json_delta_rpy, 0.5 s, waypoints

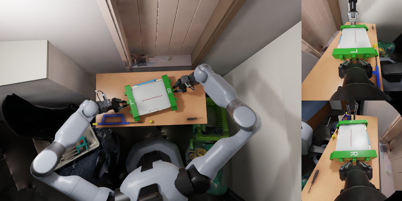R 477 -294 45, 1 50 -87, 100 -3 -1, 18. L 487 23 45, -1 -65 -76, -100 2 0, 18. Camera 284 -81 1363, 13 -4 -99, -31 -95 0

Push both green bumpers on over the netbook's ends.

{"right": {"position": {"x": 0.1, "y": 15.9, "z": 7.1}, "rotation": {"roll": 2.0, "pitch": -0.2, "yaw": 0.2}, "grip": 0.00}, "left": {"position": {"x": -1.9, "y": -14.2, "z": 9.4}, "rotation": {"roll": -2.2, "pitch": -0.3, "yaw": -0.6}, "grip": 0.00}}
